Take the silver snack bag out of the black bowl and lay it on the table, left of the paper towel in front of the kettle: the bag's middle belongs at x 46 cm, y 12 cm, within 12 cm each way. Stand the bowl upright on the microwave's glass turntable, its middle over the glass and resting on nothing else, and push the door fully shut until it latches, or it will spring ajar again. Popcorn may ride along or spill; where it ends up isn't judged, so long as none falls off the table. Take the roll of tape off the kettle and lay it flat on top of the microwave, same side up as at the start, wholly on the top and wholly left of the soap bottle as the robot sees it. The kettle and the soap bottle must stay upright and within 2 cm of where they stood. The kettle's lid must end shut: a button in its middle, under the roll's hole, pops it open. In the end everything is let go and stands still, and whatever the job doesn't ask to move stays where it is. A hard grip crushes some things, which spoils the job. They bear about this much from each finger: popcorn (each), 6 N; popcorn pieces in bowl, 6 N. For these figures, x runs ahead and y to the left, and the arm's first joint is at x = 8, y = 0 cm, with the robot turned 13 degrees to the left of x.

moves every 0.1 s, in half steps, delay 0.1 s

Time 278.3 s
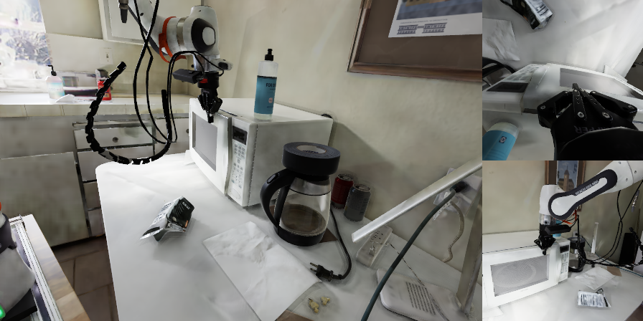C522 R477550467509599508437499578000e424451356

R562506544506500492500
R562506544505500491500
R562506544507500491500
R562506544509498489500
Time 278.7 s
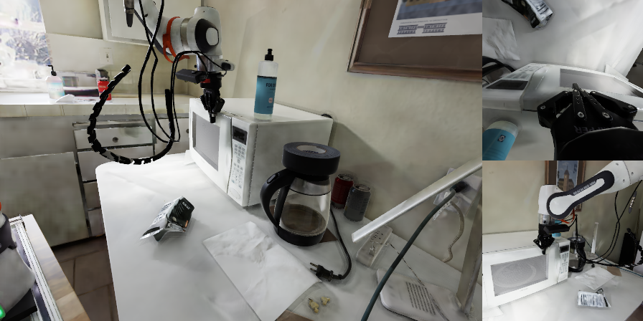C522 R478550467508599507437500578000e426452357

R562506544510498487500
R562506544510498487500
R562506544510498487500
R562506544510498487500
R562506544510498487500
R562506544510498487500
R562506544510498487500
R540498527511500486500
R521490509512500484500
R489476476515500481500
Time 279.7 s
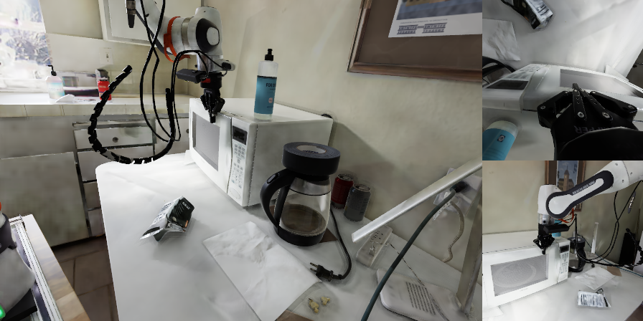C522 R477550467508599507437500578000e424451356

R458460441516502480500
R483440399513504480500
R513428362509506482500
R558426347509506482500
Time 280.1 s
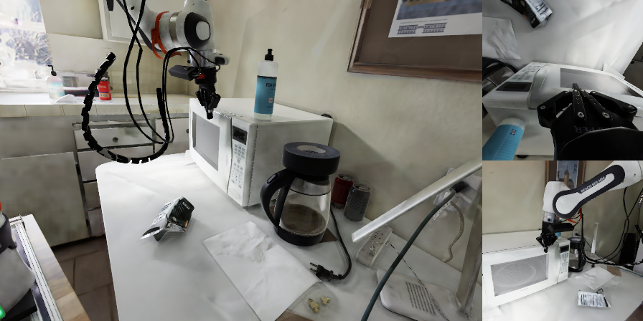C522 R475543460514598513438498578000e415446349

R589432346509504482500
R607448353508504483514
R613462365507502485500
R618480377508502486516
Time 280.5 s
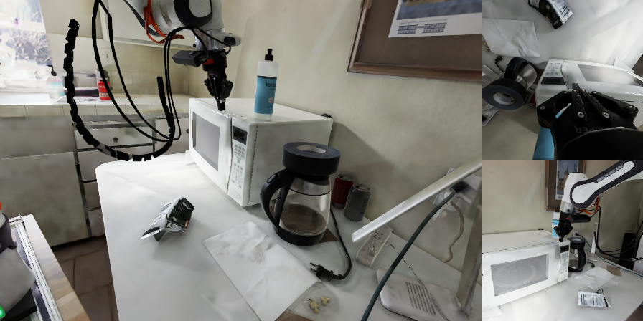C522 R494531436522596517441500580014e404440339

R624490386508502486507
R630504394508502486520
R634512402507500488514
R638520408507500488527
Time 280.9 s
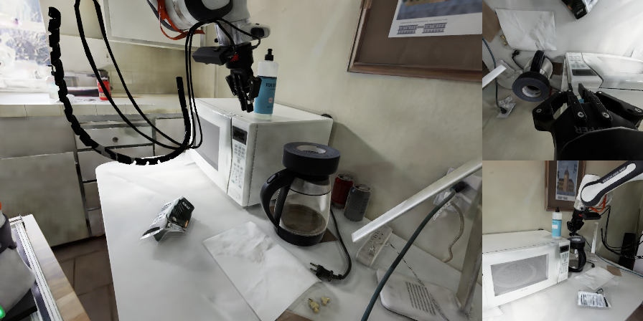C522 R512529420527594519442500582032e404440336

R643526414509500489518
R648530421507500491531
R655532424507500491523
R654540431506500492519
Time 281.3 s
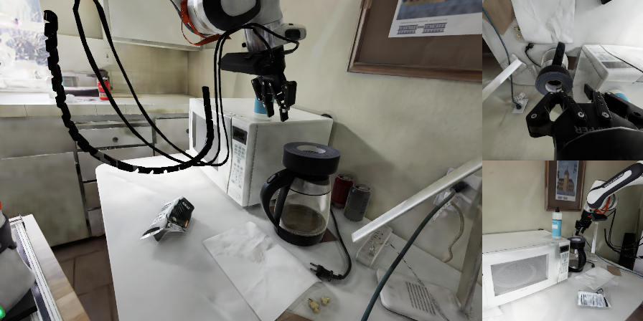C522 R532531404532592522444500583060e411441335

R654550436505498494510
R634556451504498495500
R615558464
R580544487
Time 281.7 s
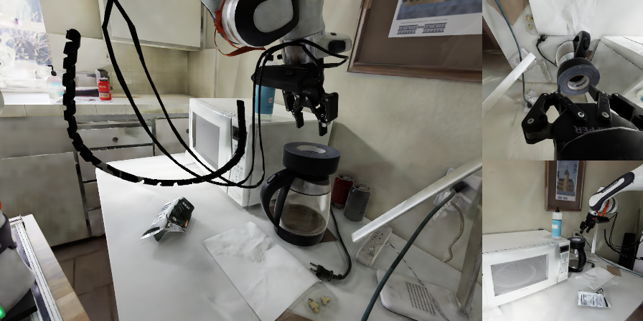C522 R550537392533591523444499583070e422444335

R550530504
R528516512
R518510512
R514508511
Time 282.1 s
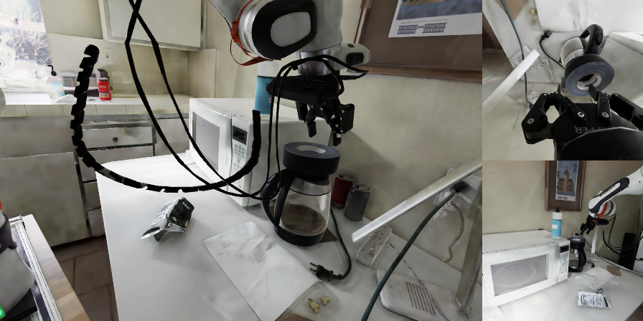C522 R555539391533591524444499583070e428446336

R513510510
R511512509
R509512507
R506508505
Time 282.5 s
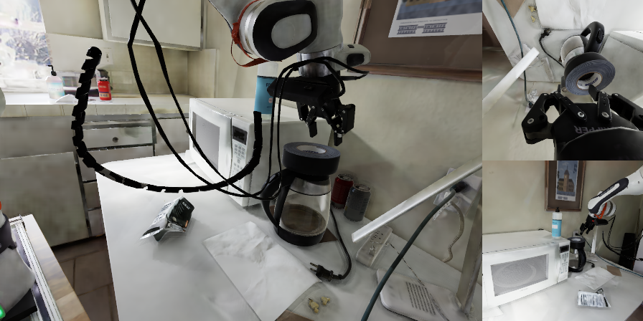C522 R556540392534591524443499582070e428447336

R504502501
hold
R500496497
R498498496
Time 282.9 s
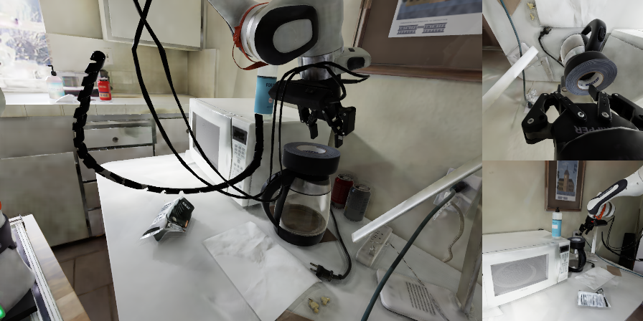C522 R557541393534591525443499582070e430447337

R497498498
R497500498
R496500499
R496500499
R496500499
R497500498
R497500498
R497500498
R497500498
R497500498
R497500498
R497500498
R503520502
R509540507
R517556511
R526566516
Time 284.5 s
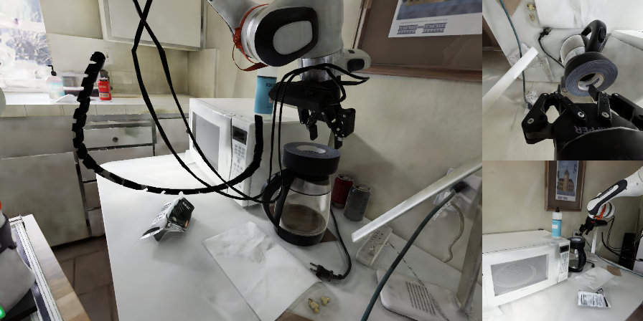C522 R557543393533591524443499582070e431448337

R531566519
R533562519
R537556521
R538552523
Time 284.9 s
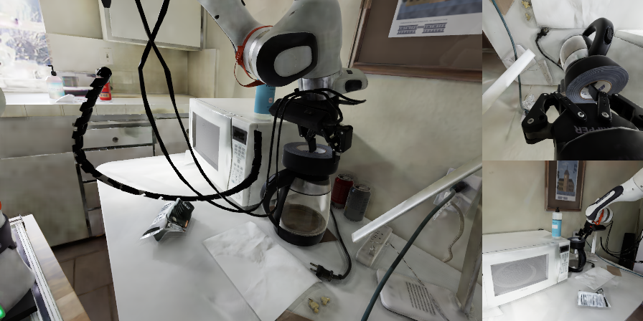C522 R558553394533591525444498583070e436451338

R535536520
R529522518
R524510514497498495460
R520502511497498495460
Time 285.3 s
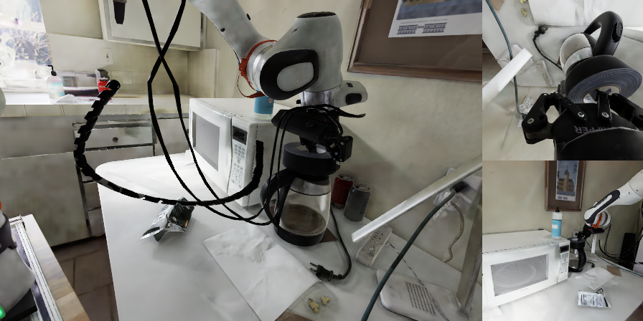C522 R560557395533591525444498582067e439453339

R518502509497500495460
R518502507498500496460
R516506505500502497460
R510506503498502499460
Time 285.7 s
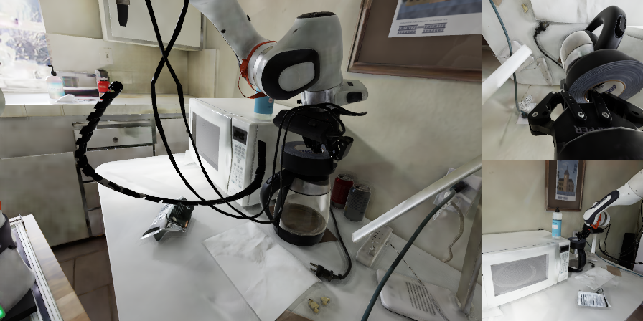C522 R561556396534591525442499582044e439454339

R507506501498502499460
R507508501500502500460
R506508499
R506508499
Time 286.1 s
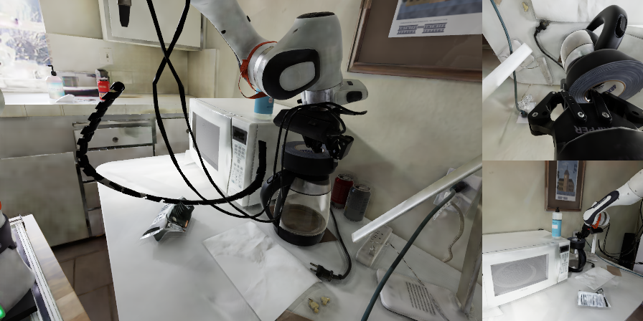C522 R562556397534591524442500582044e439453339

R506508499
R506508499
R506482499
R504458498
R501420496
R498382493
R492360491
R482350488
R477380487
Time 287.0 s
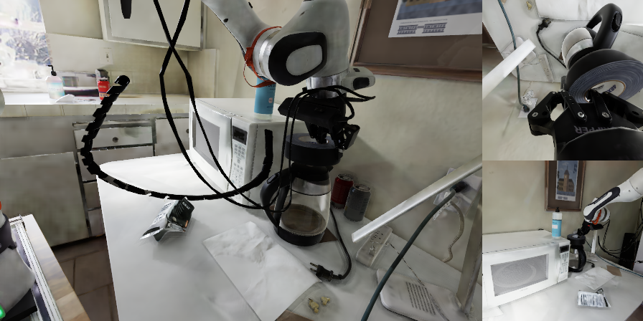C522 R563545396534591524442500581044e437452339

R477416490
R479448491
R483464492
R485468493
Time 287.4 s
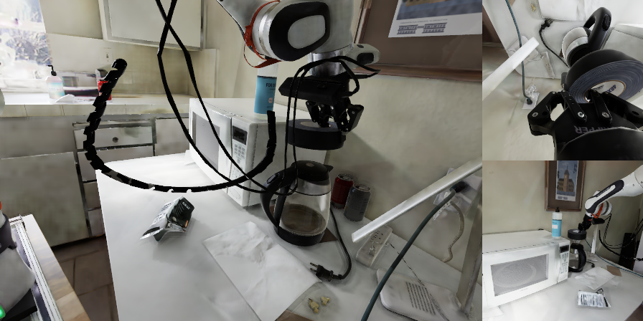C522 R562539396534591524442501581044e433450338

R485468493
R487468494
R488472496
R488482498
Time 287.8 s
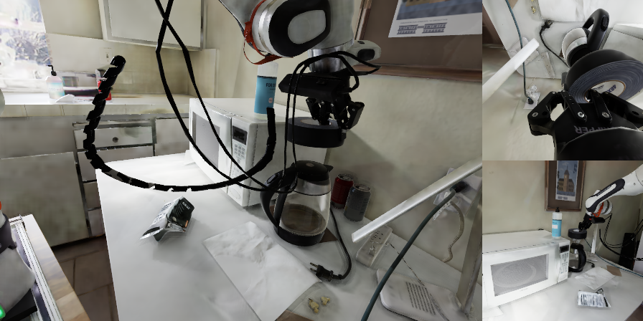C522 R562536395535591524443500582044e432449338

R492494501
R493504502
R498508503
R502506501
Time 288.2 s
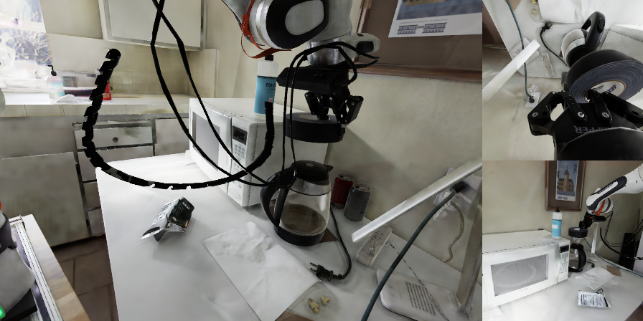C522 R560534395534591524443500582044e431448337

R503502502
R506498502
R506498505
R506498505
R478494508
R450488511
